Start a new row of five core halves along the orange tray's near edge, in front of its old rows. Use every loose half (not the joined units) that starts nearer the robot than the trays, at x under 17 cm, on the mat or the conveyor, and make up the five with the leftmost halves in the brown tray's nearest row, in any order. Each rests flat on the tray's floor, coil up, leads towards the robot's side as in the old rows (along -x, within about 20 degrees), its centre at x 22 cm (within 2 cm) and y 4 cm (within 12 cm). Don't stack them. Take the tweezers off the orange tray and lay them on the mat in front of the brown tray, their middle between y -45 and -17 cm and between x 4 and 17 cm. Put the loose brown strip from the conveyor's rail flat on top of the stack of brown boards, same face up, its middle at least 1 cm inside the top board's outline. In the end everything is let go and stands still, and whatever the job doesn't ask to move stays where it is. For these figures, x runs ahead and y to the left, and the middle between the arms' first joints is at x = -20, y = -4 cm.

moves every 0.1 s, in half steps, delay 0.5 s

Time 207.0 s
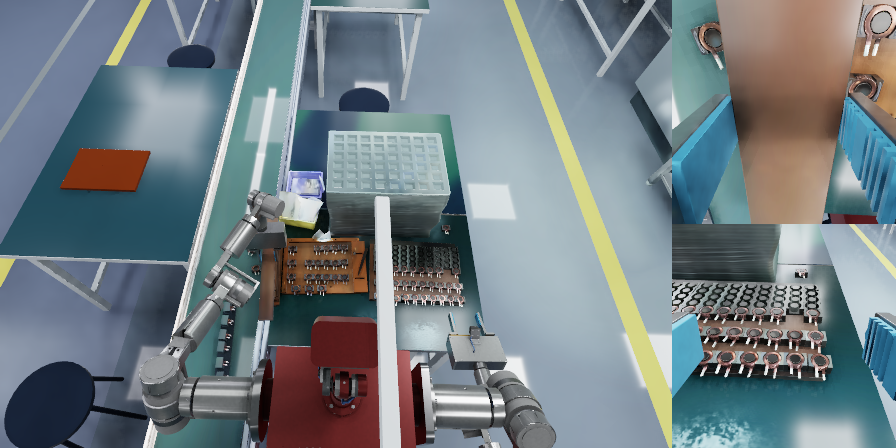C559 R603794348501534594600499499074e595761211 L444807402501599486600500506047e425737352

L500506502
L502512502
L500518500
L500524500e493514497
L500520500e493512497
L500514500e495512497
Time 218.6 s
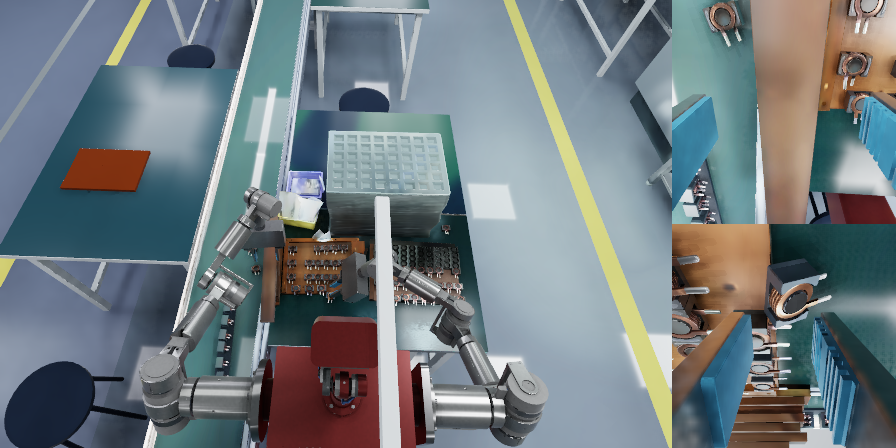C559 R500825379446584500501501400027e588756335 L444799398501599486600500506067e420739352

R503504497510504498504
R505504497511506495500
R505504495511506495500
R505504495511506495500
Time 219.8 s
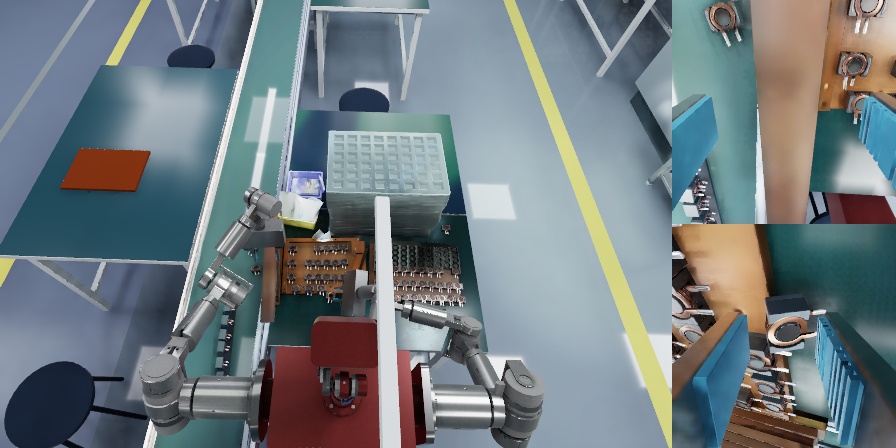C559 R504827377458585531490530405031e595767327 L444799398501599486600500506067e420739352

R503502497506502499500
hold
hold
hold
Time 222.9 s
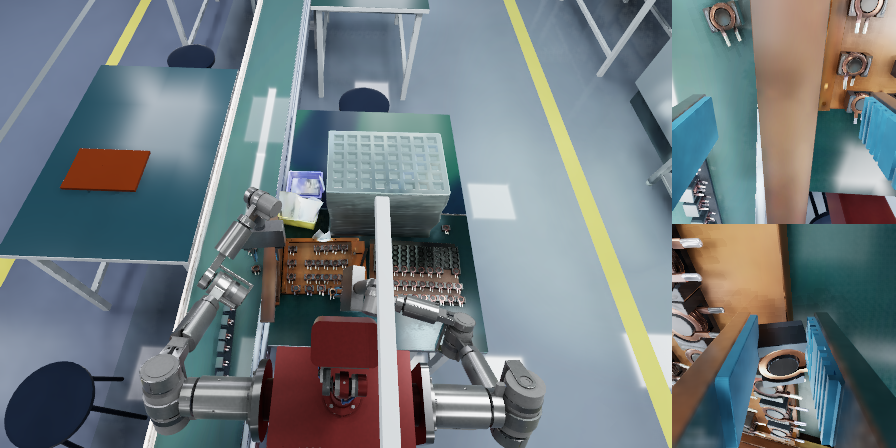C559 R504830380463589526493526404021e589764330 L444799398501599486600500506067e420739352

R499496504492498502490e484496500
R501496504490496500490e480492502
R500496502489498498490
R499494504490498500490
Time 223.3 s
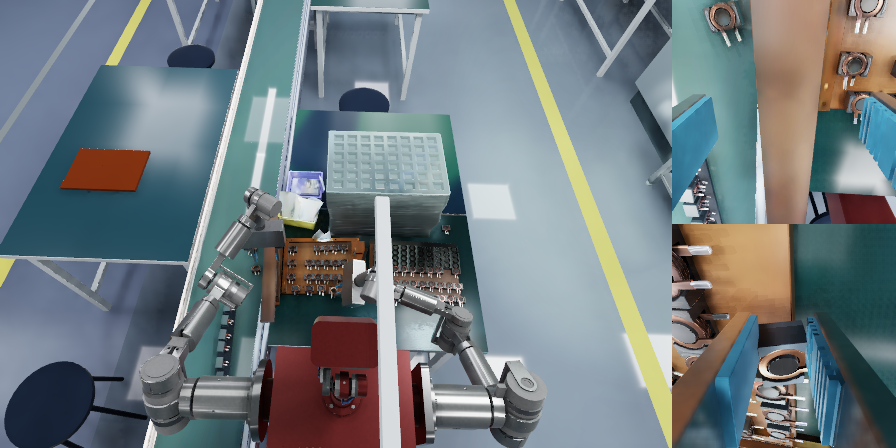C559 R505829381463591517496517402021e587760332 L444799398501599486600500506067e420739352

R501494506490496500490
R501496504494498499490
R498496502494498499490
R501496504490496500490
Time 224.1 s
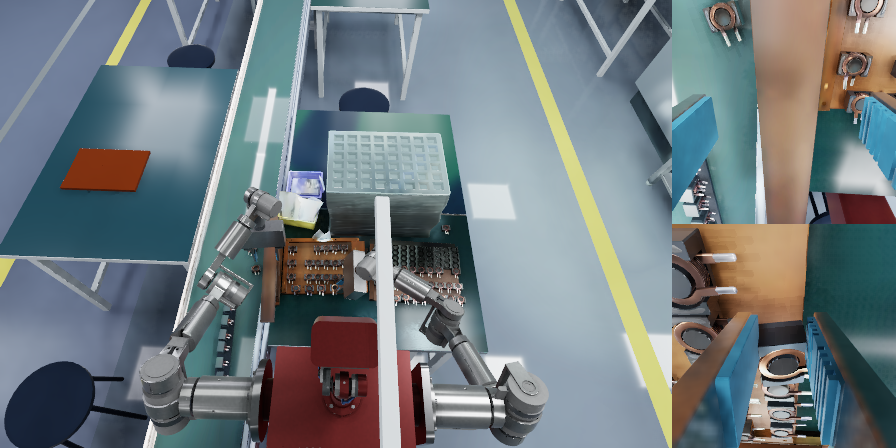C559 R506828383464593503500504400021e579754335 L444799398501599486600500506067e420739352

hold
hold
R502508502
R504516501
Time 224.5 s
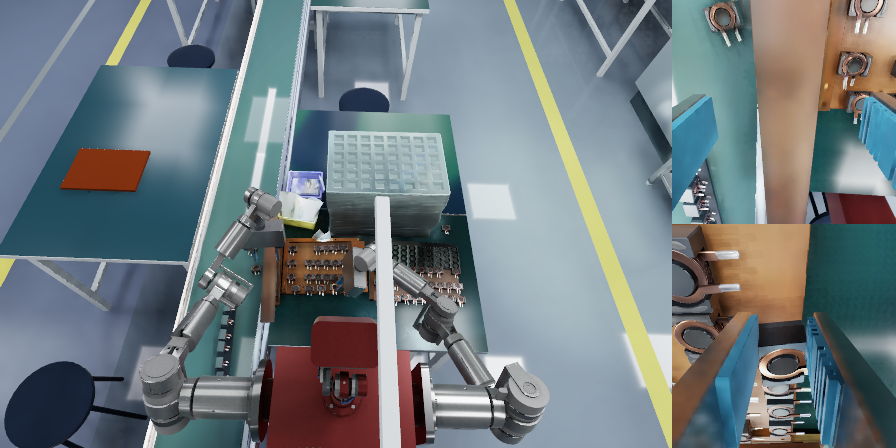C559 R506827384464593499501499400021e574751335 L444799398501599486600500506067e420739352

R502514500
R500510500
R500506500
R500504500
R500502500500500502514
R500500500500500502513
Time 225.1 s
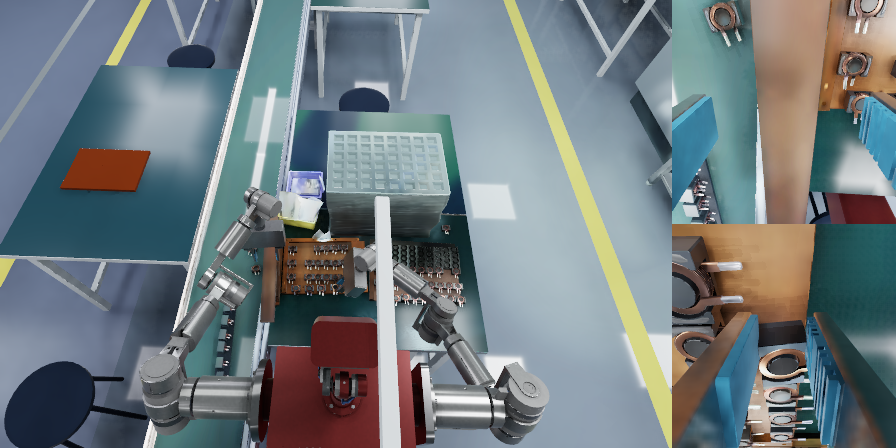C559 R507829384464593499501499400021e574751335 L444799398501599486600500506067e420739352

hold
hold
hold
hold
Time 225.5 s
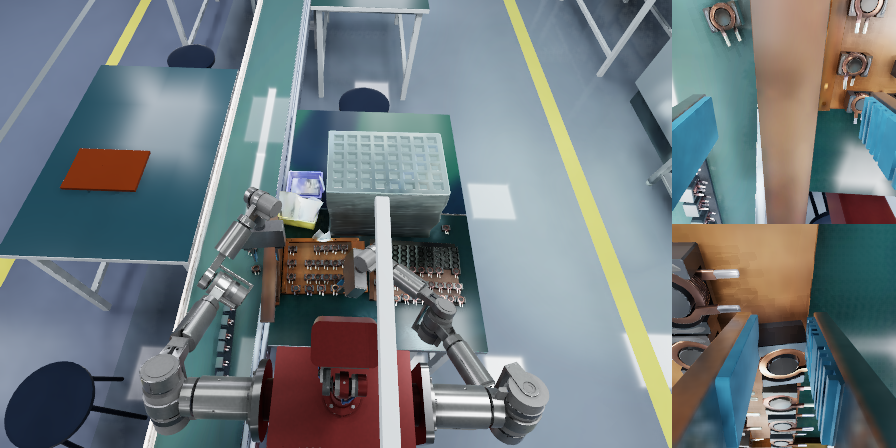C559 R507830384463593499501499400021e573751335 L444799398501599486600500506067e420739352

R500492500
R500484498
R500478500
R500474500
R500482500
R502484502500500500511
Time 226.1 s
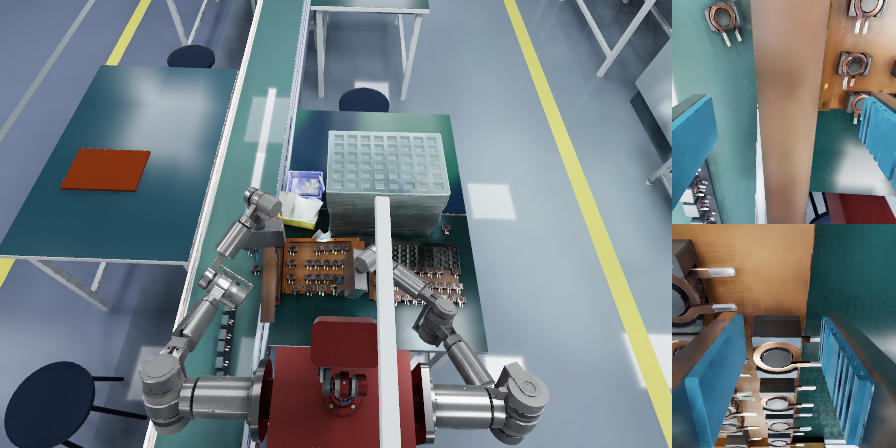C559 R506830384463593499502499400034e574752335 L444799398501599486600500506067e420739352

R500478502500500500511
R500486502
hold
hold
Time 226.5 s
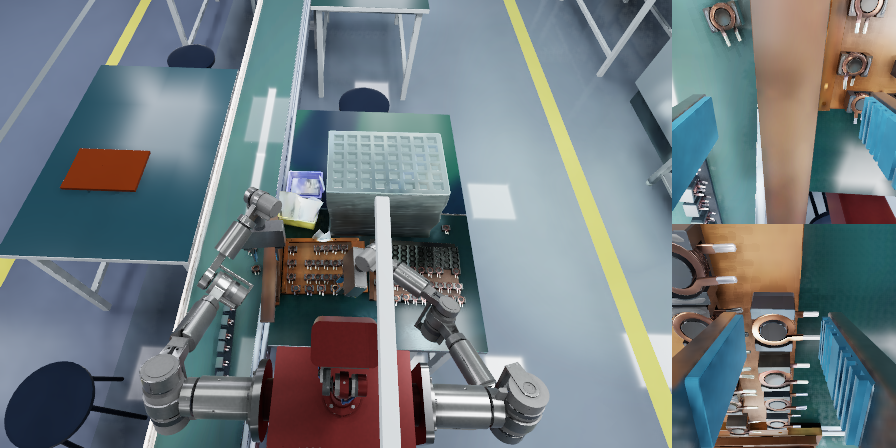C559 R506826383463593498502499400034e576751336 L444799398501599486600500506067e420739352

hold
hold
R503504495e504504499
R510508481495498503500e517520494
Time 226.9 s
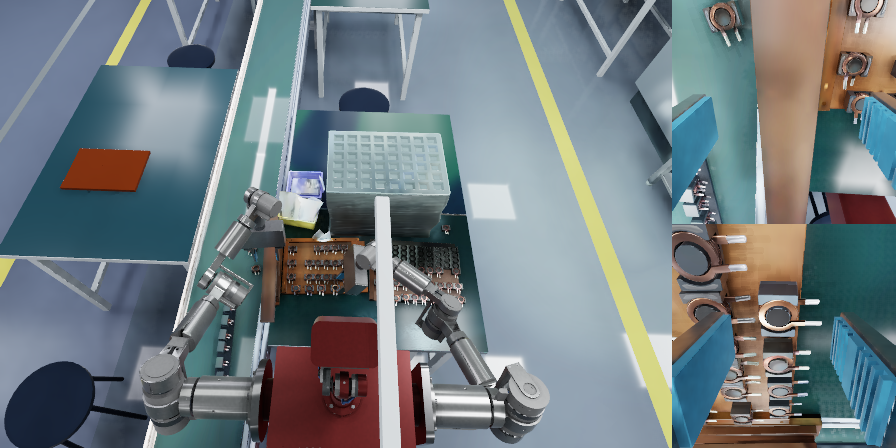C559 R506822384463593499502499400044e577750337 L444799398501599486600500506067e420739352

R523512466492496508500e536540486
R540514460490500512500e556560475
R562512464492504512500e570570464
R585510475496508511500e575572452
R608508486500514508500e579570441
R626506495505520505500e577564434
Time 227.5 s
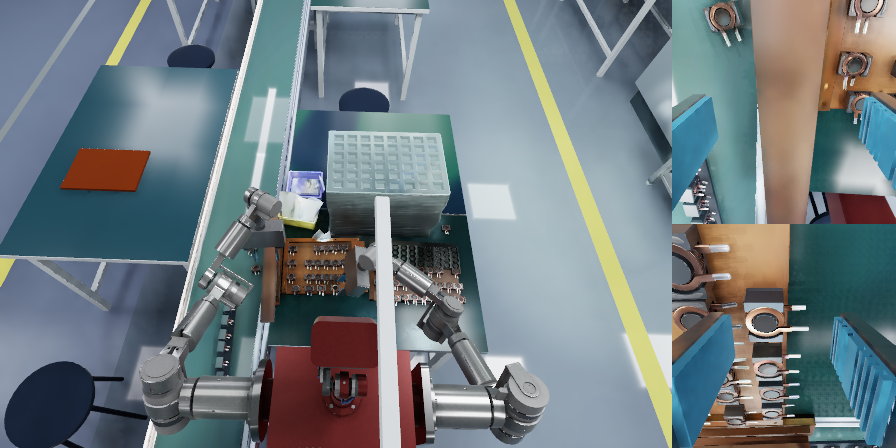C559 R507823382462592497502498400044e578751336 L444799398501599486600500506067e420739352

R633506497506522501500e570556429
R631508498505522497500e557540436
R608504497507518494500e544528447
R567502495505512495500e526516468
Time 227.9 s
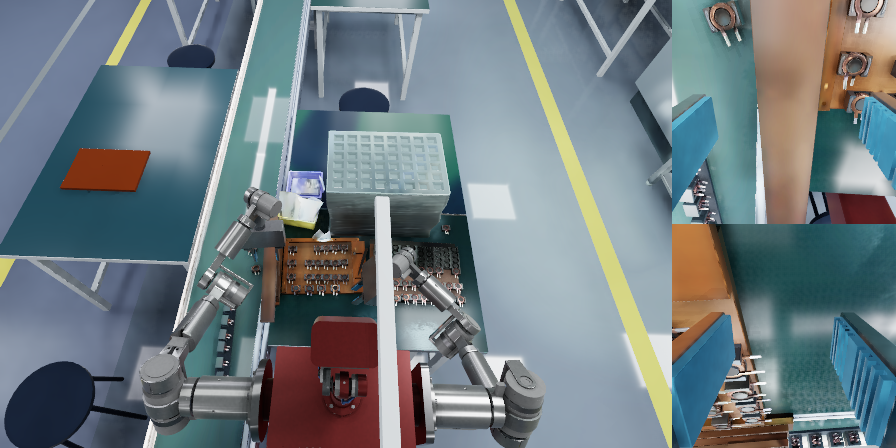C559 R522825374453588494500493400044e595767327 L444799398501599486600500506067e420739352

R524502497e510506488
R504502501
hold
hold
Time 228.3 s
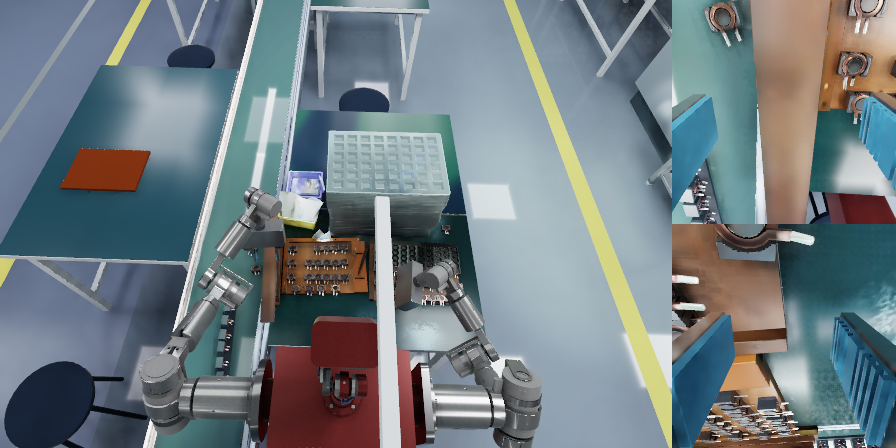C559 R550825374453588506484498401044e608778314 L444799398501599486600500506067e420739352

hold
R502510498498500502500
R506520499498502502500
R504524499
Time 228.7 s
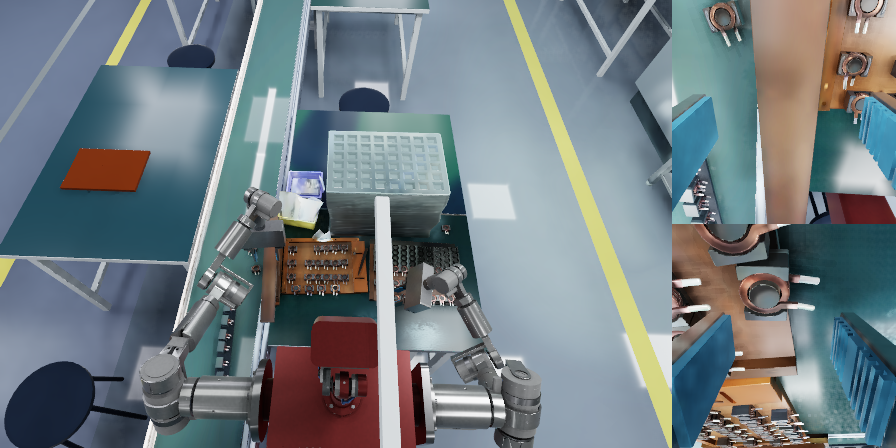C559 R555826373454588509481500402044e611779310 L444799398501599486600500506067e420739352

R500524500
R500516500
R500512500
R500512500
R500506498500500500482
R500500500500500500482
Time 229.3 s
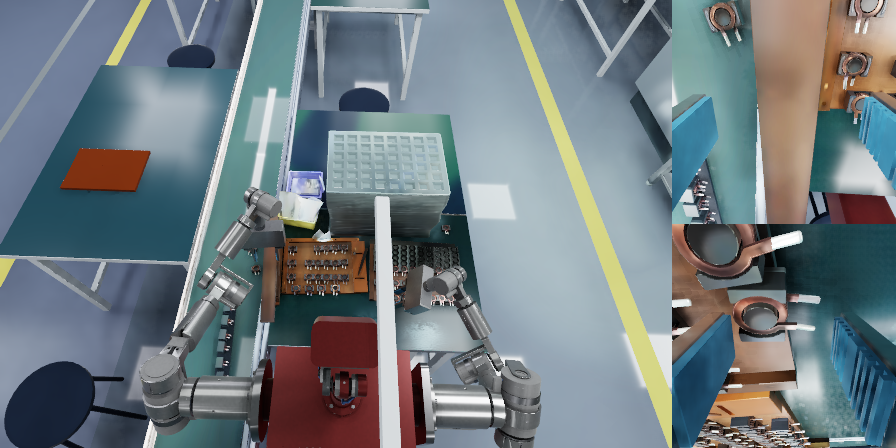C559 R556830373453588509480499402045e611780309 L444799398501599486600500506067e420739352

R500500500500500500490
R500500500500500500490
R500500500500500500490
R500492500
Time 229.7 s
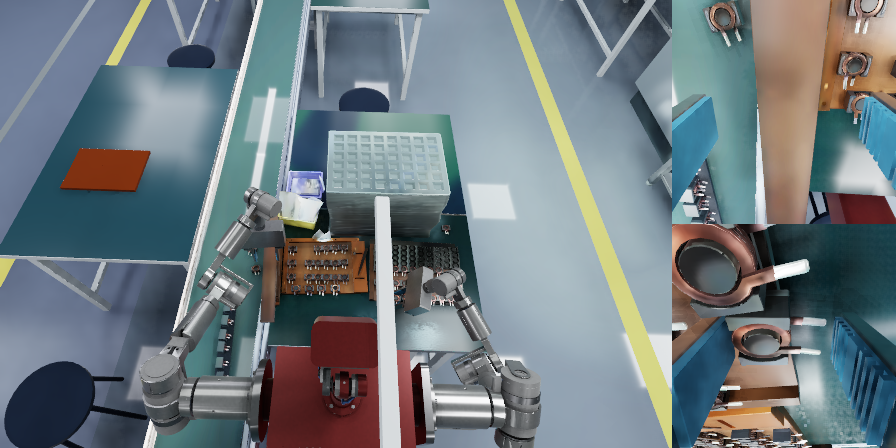C559 R556832373453588509479499402045e611781308 L444799398501599486600500506067e420739352

R500482500
R500476500
R500474500
R500478500
R500478500
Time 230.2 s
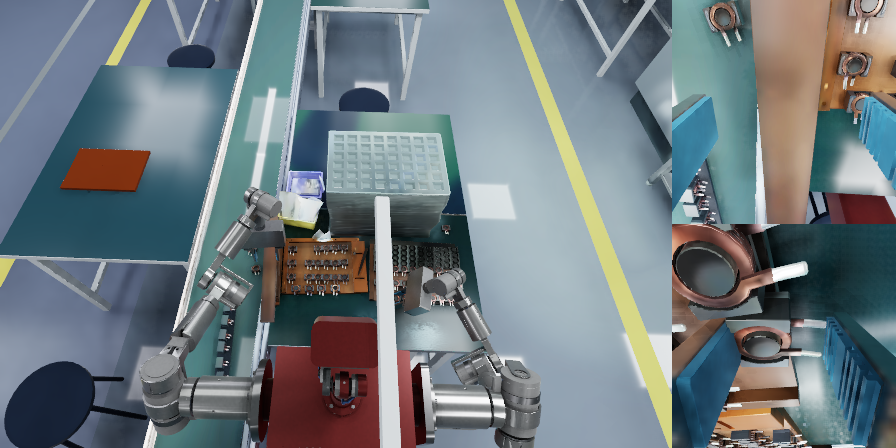C559 R556832373453588509479499402037e611781308 L444799398501599486600500506067e420739352

R500474500
R500482500
R500494500
hold
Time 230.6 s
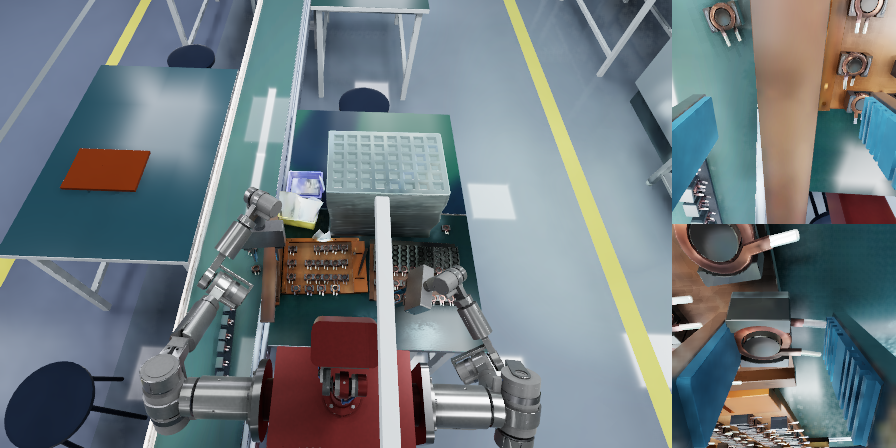C559 R556828373454588509480499402037e611780309 L444799398501599486600500506067e420739352

hold
hold
R484500503e492498508
R444504508498492502490e473490525
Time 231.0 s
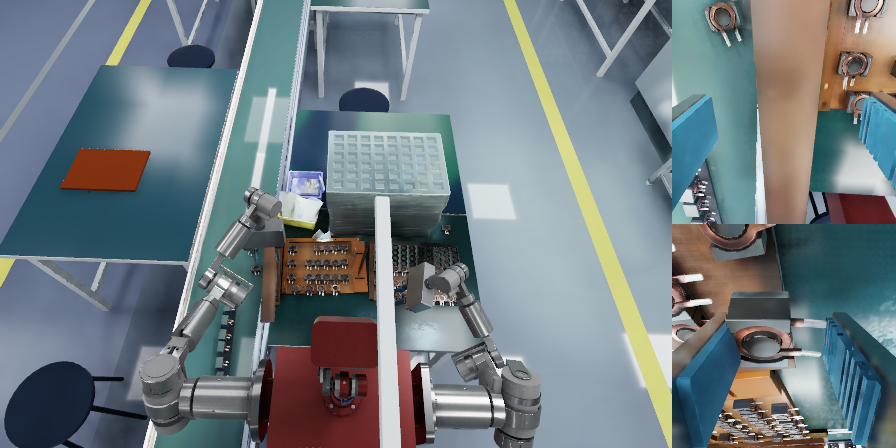C559 R556824373454588509480499402037e611779311 L444799398501599486600500506067e420739352

R398506512497482505490e453480545
R370506516497480505490e434468556
R364504516498480502490e425460558
R372502516502480500490e424454554
R395500517505484497490e429454542
R423498515505490495490e443460531
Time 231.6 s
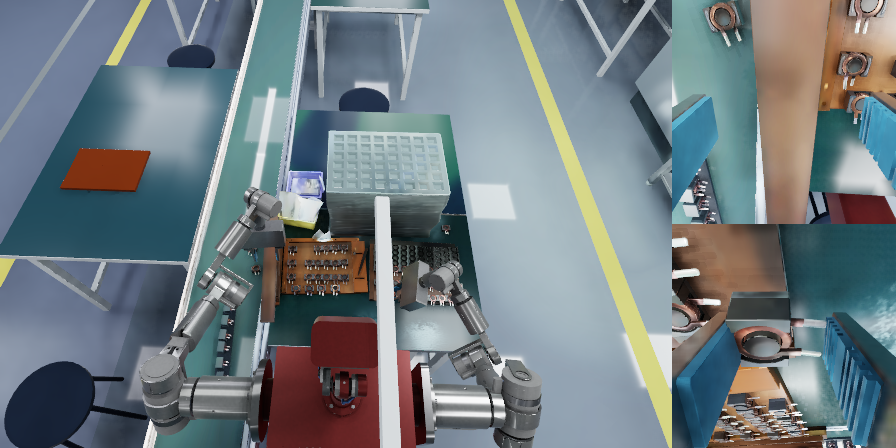C559 R548824374452588506483498401037e607777314 L444799398501599486600500506067e420739352

R453498508503494497490e465474516
R484498503e487490505
hold
hold
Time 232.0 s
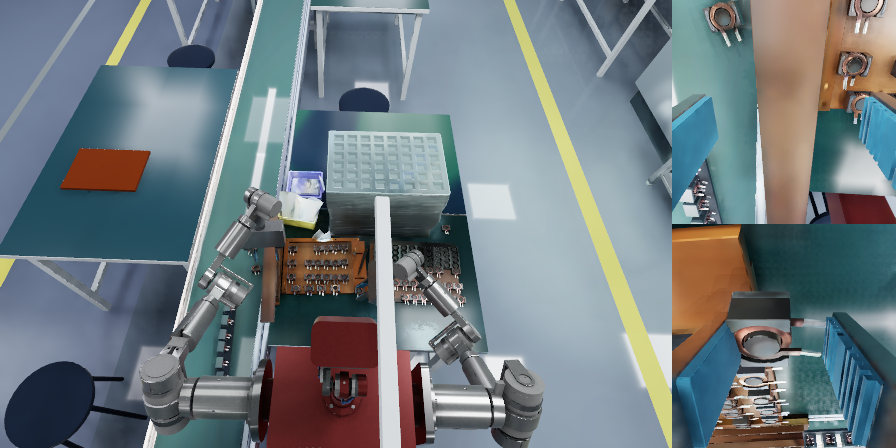C559 R521826378451587499497497400037e593769326 L444799398501599486600500506067e420739352

hold
hold
R498510500
R498518500502498498490
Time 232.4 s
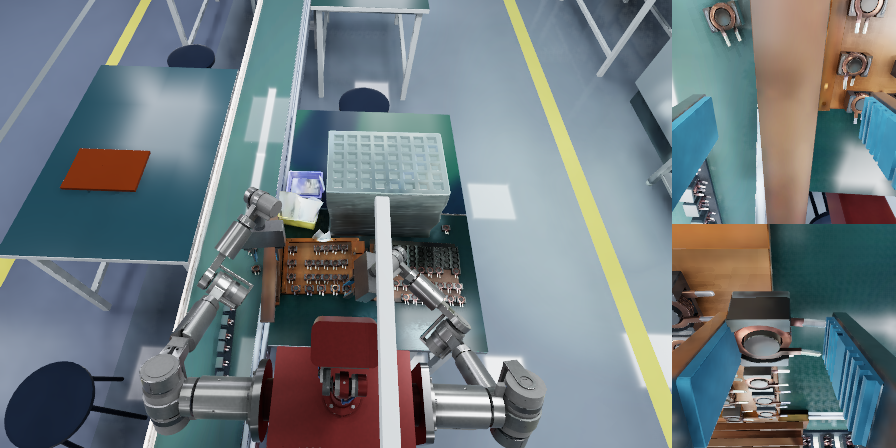C559 R512825379453588499501499400037e586764329 L444799398501599486600500506067e420739352

R500522500
R498524500
R499518504
R500512508
R500506508
R500502508e504488509
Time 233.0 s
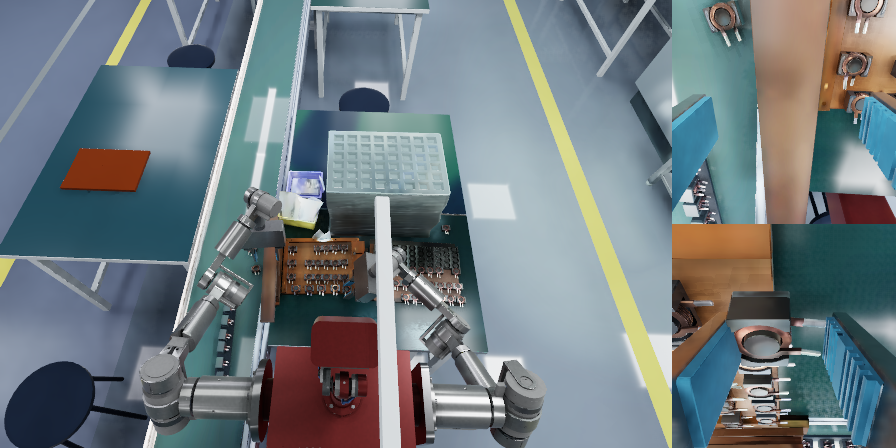C559 R513828380454589499502500400037e585765329 L444799398501599486600500506067e420739352

R499502506500500500514e506492509
R500502502500500500508
hold
hold
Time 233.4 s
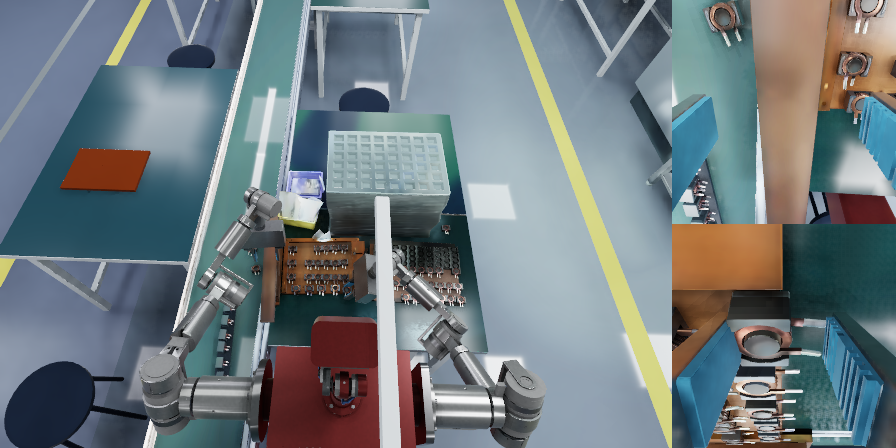C559 R513831381454589499502500400037e584764329 L444799398501599486600500506067e420739352

hold
hold
hold
R500492498
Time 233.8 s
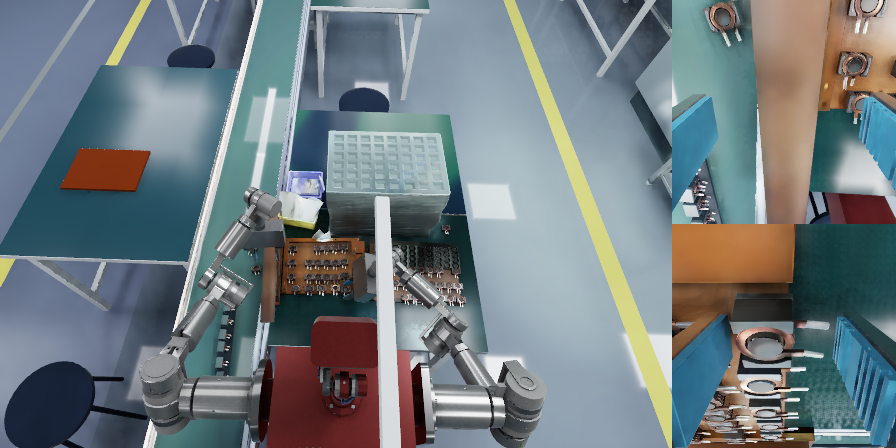C559 R512832382454589498502499400046e584763330 L444799398501599486600500506067e420739352

R500484498
R500478500
R500474500
R500480500
R502480502500500500483
R500474502500502500483
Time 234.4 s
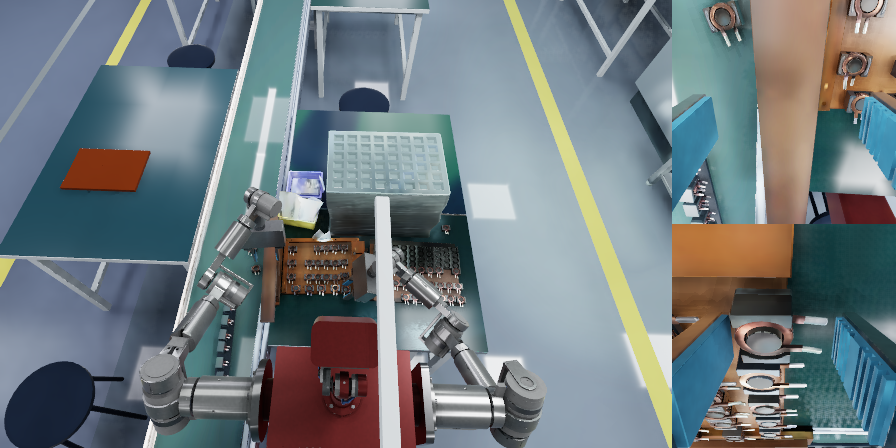C559 R512831381453588499503500400046e584763330 L444799398501599486600500506067e420739352

R500472502500502500494
R500474502
R500486502
R500496500
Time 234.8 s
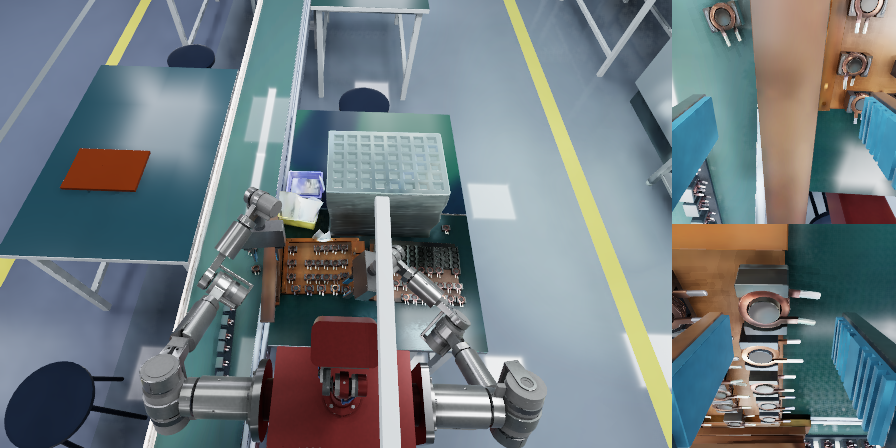C559 R512826381454589498503500400040e585762331 L444799398501599486600500506067e420739352

hold
hold
hold
R503502503503496497500e500498502
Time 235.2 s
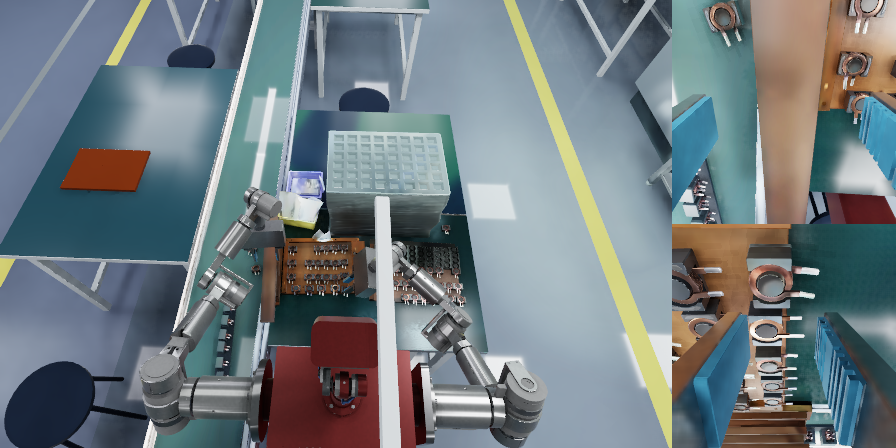C559 R512821382454589499502500400030e586761332 L444799398501599486600500506067e420739352

R511508514516484488500e497494505
R523516530532468477500e493488508
R532516542542456466500e490482510
R539512555548446459500e489478513
R539504563551438452500e486474511
R538494567550434448500e484474512
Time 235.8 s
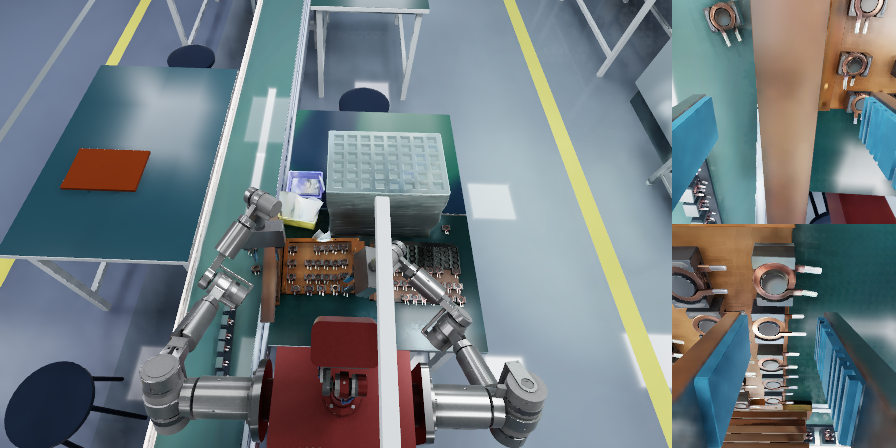C559 R513821382456590500505503400030e586760333 L444799398501599486600500506067e420739352

R534486568546434447500e484476510
R529480565541440446500e484478510
R520476555533450454500e487480507
R513478540525462464500e491486506
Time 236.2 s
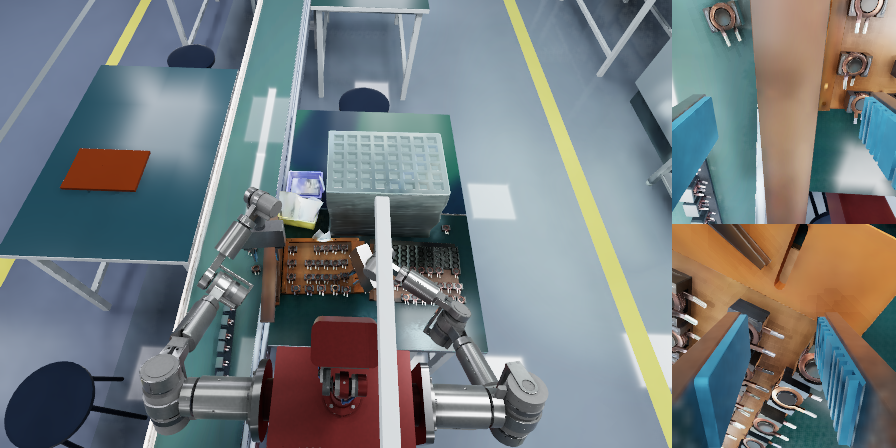C559 R521824393478596519545527415030e584756335 L444799398501599486600500506067e420739352

R507486523514478479500e495492503
R502494508505492493500e498496500
hold
hold
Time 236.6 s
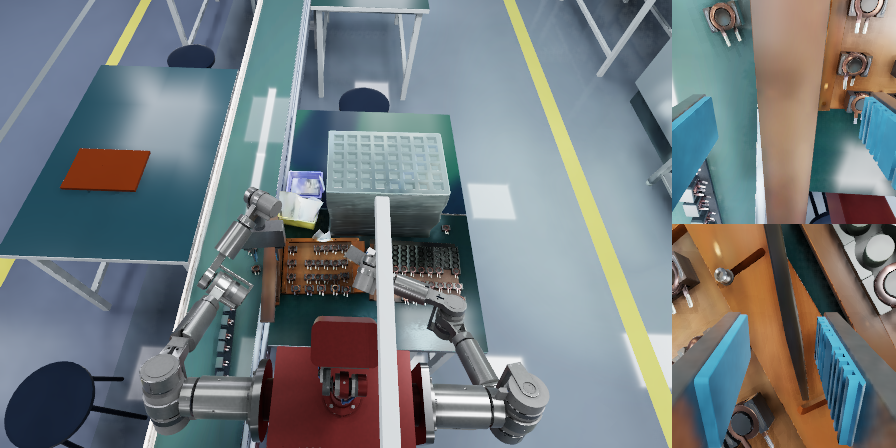C559 R528821407501589545587521456030e581751337 L444799398501599486600500506067e420739352

hold
hold
R500512500
R500524498500502500500
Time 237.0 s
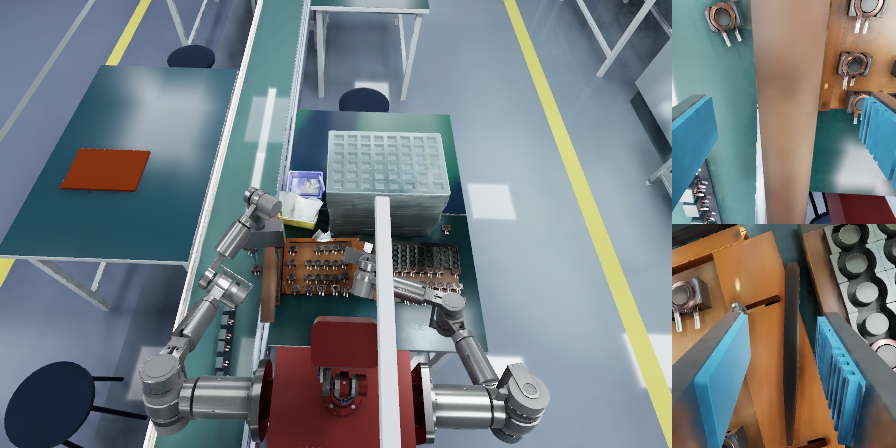C559 R529819411505585553595512472030e580749338 L444799398501599486600500506067e420739352

R500520498
R498520498500504498500e482522484
R498526498e477526479
R497518495
R500514498
R500522500
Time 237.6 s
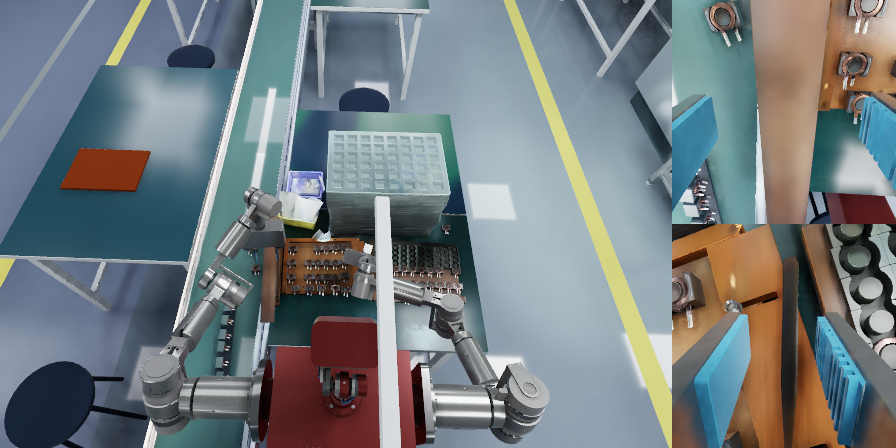C559 R529821411505585553595512471030e579751337 L444799398501599486600500506067e420739352

R498520500
R500514500
R500506498500500500471
R500502498500500500471
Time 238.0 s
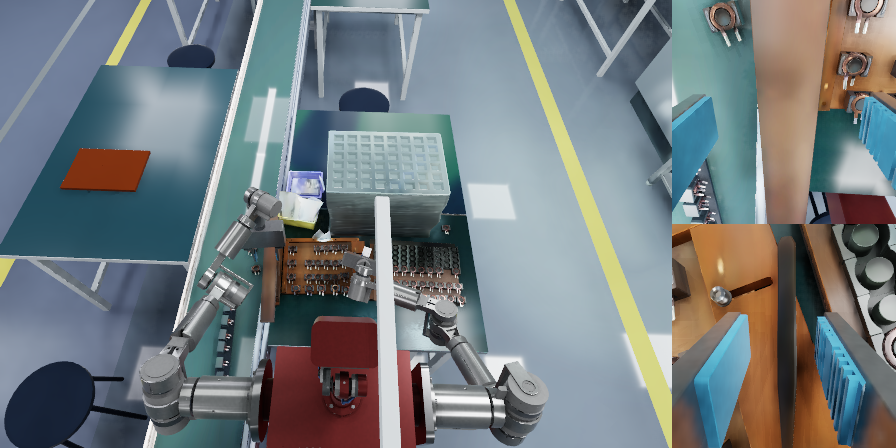C559 R529825410507585553595511469030e576754334 L444799398501599486600500506067e420739352

R500500500500500500493
R500500500500500500493
R500500500500500500493
R500490500
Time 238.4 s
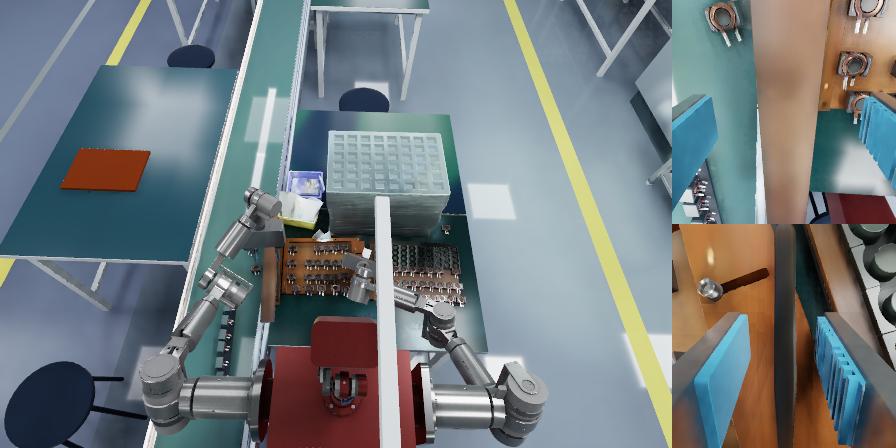C559 R529829411507585553594512469030e575755333 L444799398501599486600500506067e420739352

R500482500
R502478498e504502499
R501474494e508506498
R501478494
R501478494
R503476493
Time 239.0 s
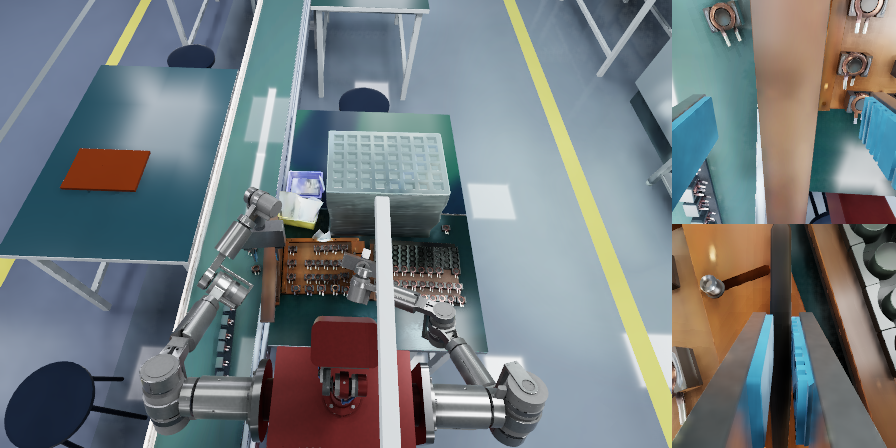C559 R528828410507584553595511470008e575755333 L444799398501599486600500506067e420739352

R503474493
R501474494
R501474494
R503478493e501508496
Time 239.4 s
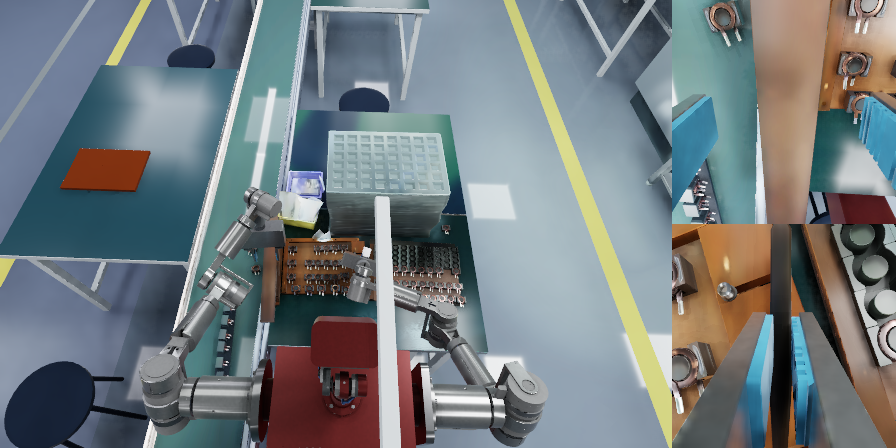C559 R528823409507585553595511470008e576755334 L444799398501599486600500506067e420739352

R503478493e501510494
R503476493
R500476492
R500474492
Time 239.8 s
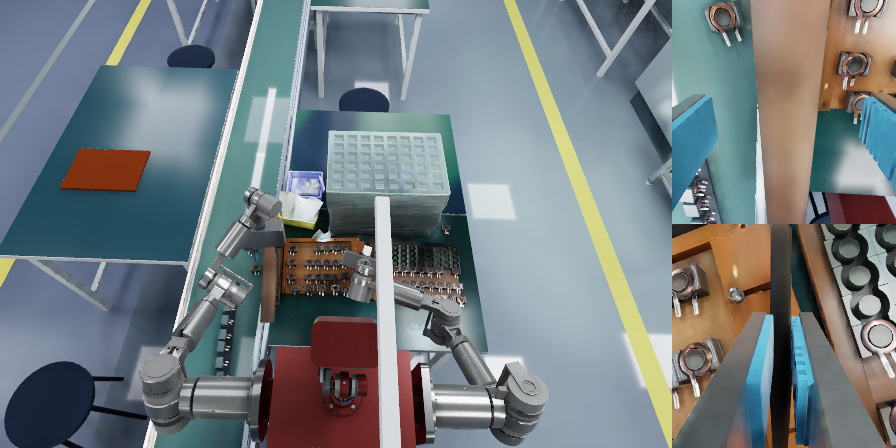C559 R528817408507585553595511470008e578754335 L444799398501599486600500506067e420739352

R500474492
R501482496
R501480496e495506495
R500476492e495506495
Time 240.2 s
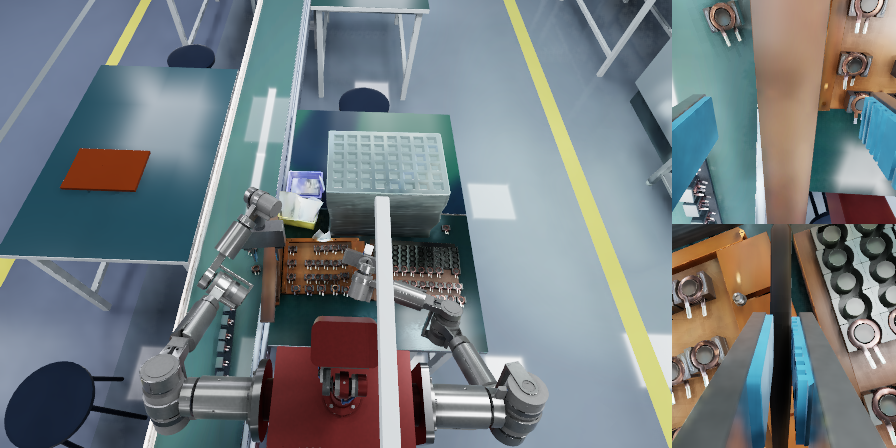C559 R529812406507585553595511469008e579754335 L444799398501599486600500506067e420739352

R498482492
R500492498
hold
hold
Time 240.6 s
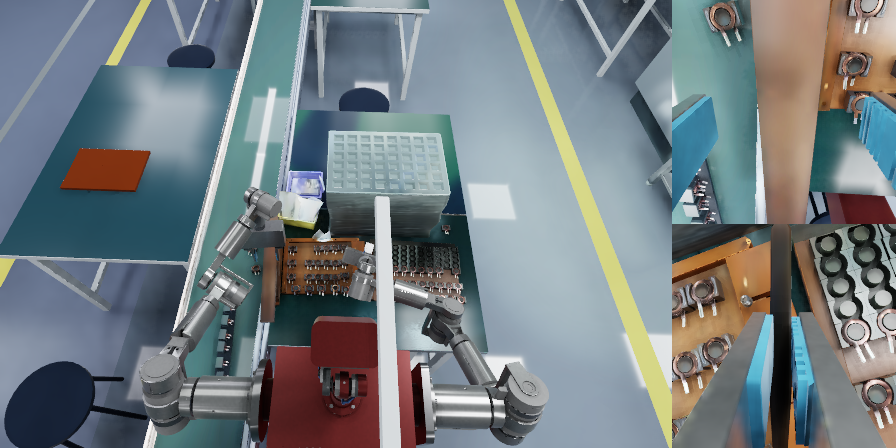C559 R529808405507584553595511470008e579753336 L444799398501599486600500506067e420739352

hold
R503506497e503506497
R512516489500496498493e515518493
R521530477499490496493e530532485
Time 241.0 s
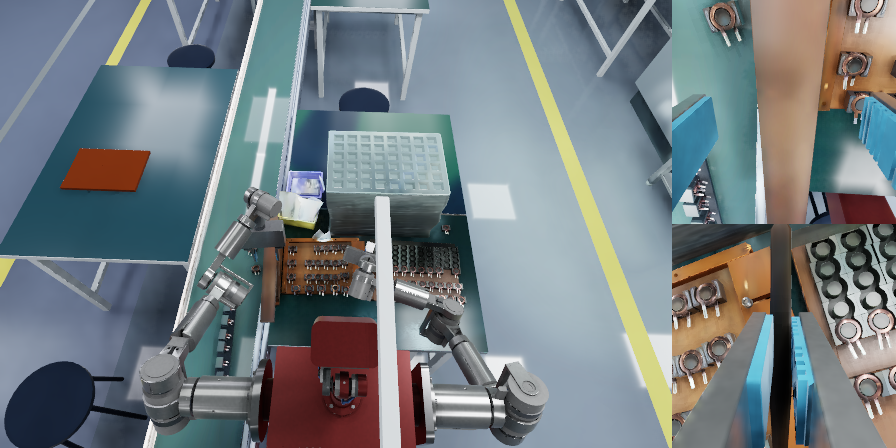C559 R529804404507584553594511469008e579754335 L444799398501599486600500506067e420739352

R533544464499488496493e546546477
R544554451499484494493e556556467
R552558439498482492493e563562453
R555558424496482493493e567564442
R559554415497482495493e573562433
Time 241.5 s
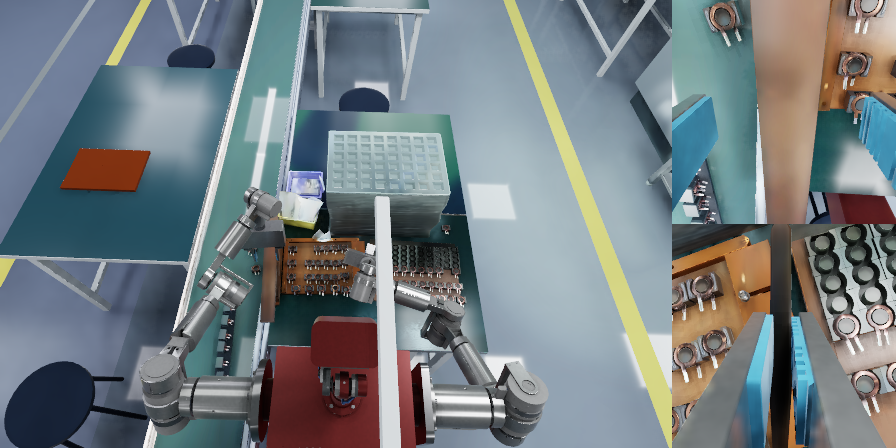C559 R530806402506584553595510472008e582757334 L444799398501599486600500506067e420739352

R562544408499480494493e577556423
R562534402499482494493e576546418
R558522403499484496493e572534416
R553512408499484496493e566524418
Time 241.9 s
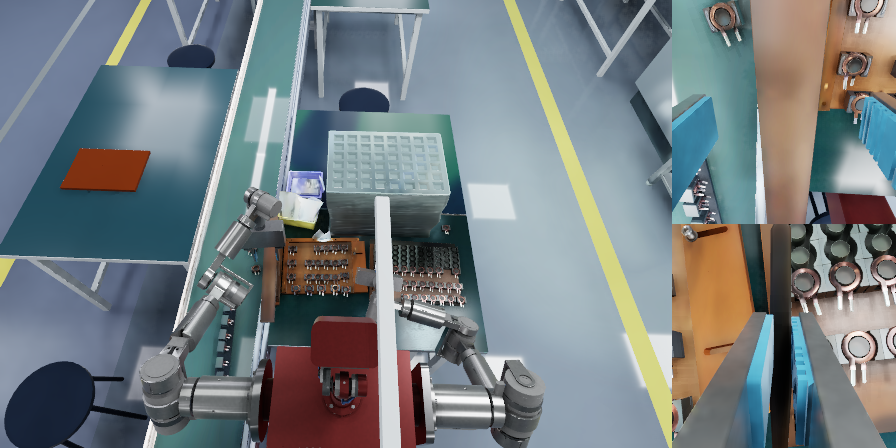C559 R540817390503585553599506485008e594769325 L444799398501599486600500506067e420739352

R548504420499488496493e556516428
R540498432500490498493e546508439
R528496449500492500493e537502453
R516498472e519500473
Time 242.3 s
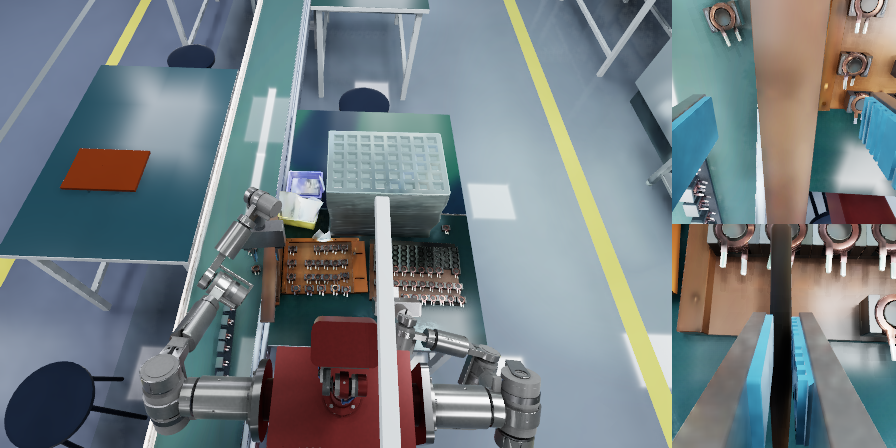C559 R552825370498585552600502500008e609779309 L444799398501599486600500506067e420739352

R508500490e506500490
hold
hold
hold
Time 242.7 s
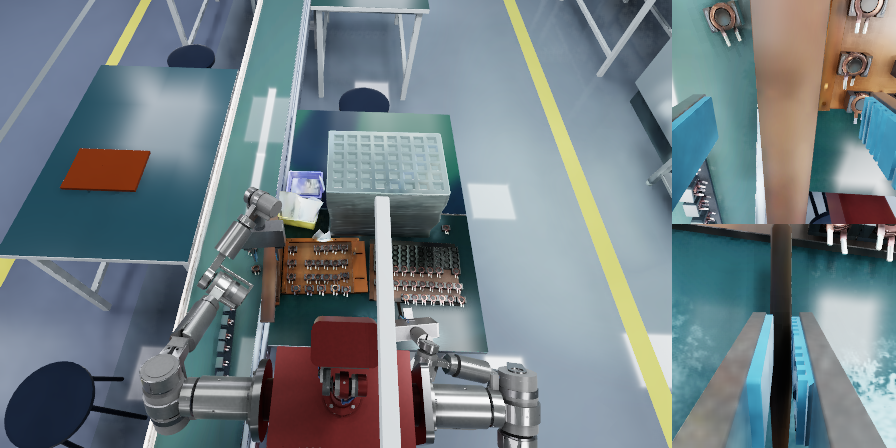C559 R561825353495585552600500509008e620783295 L444799398501599486600500506067e420739352

hold
R498512500
R498522498500498498493
R500522498
